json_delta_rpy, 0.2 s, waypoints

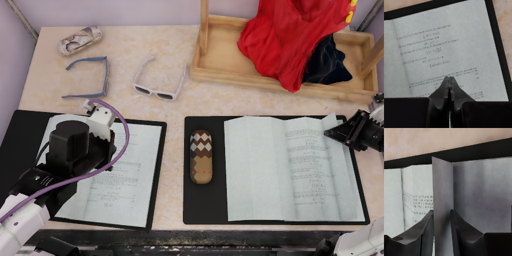R 348 -395 43, 67 46 -58, -2 -77 -64, 18. L 275 209 124, 71 -25 -66, -34 -94 0, 0. Camera 3 -17 841, 41 3 -91, 1 -100 -3

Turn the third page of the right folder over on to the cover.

{"right": {"position": {"x": 2.0, "y": 0.6, "z": 12.0}, "rotation": {"roll": -0.2, "pitch": -0.1, "yaw": -0.4}, "grip": 0.11}, "left": {"position": {"x": 0.3, "y": -0.3, "z": -0.4}, "rotation": {"roll": 0.0, "pitch": -0.1, "yaw": -0.2}}}
